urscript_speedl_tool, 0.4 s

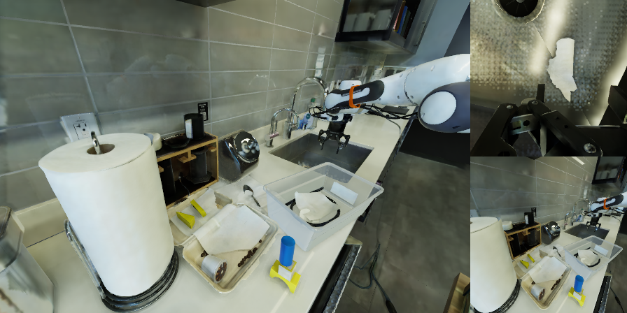R 506 409 886, -2 100 1, 87 2 -49, 71. Camera 453, 1 46 89, 100 -3 0

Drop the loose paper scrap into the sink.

speedl(in_tool([-0.003, -0.002, 0.000, 0.00, -0.01, 0.02]), a=5)
rq_move(2)
